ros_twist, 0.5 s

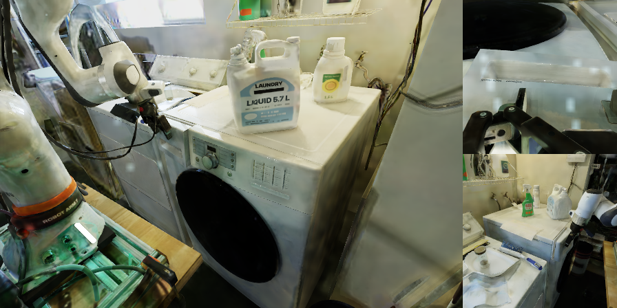R 406 91 30, 22 -5 -97, 14 99 -2, 88. Camera -62 -591 413, 67 52 -53, 57 -82 -8

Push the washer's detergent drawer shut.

twist: {linear: {x: 0.000, y: 0.001, z: -0.001}, angular: {x: 0.00, y: 0.01, z: 0.00}}
gripper: {position: 0.088}
